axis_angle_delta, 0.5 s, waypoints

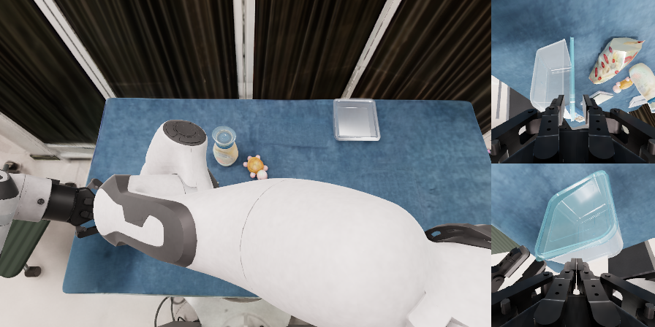R 323 223 151, -30 42 -85, -63 -76 -15, 2. L 358 284 145, 2 -73 -68, 96 -18 22, 24. Camera 189 -20 864, 39 2 -92, 3 -100 -1

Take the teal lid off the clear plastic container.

right position: 0.0 0.0 -1.1; rotation: 0.49 -0.76 0.43 1.1; gripper: 0.0
left position: -0.3 -0.5 -0.4; rotation: 0.89 -0.45 0.08 0.8; gripper: 0.0
